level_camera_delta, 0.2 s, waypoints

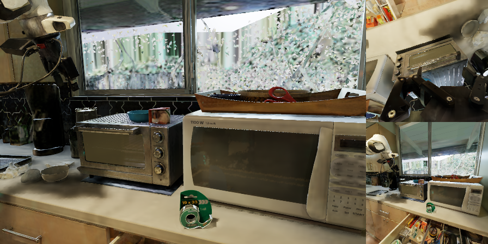R -363 11 778, 12 91 40, -78 -16 60, 88. Camera 412, 0 16 99, 100 3 0

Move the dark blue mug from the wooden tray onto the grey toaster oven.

R624470552511506492500
